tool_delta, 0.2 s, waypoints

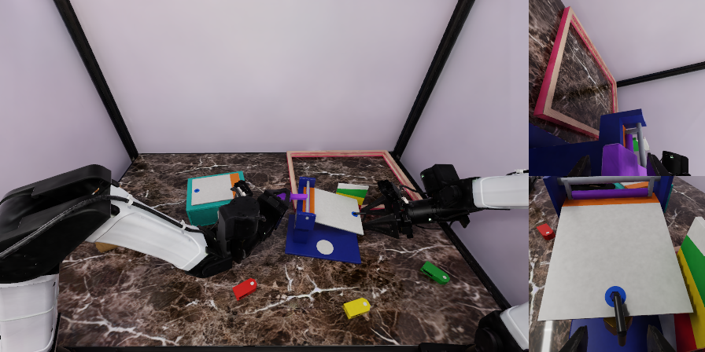R 263 467 378, -89 42 19, 22 2 97, 45. L 44 424 409, 55 12 83, 28 -96 -5, 42. Camera 581, -1 65 76, 100 1 0

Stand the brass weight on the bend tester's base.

R503500491500501499501 L498500499500499500501
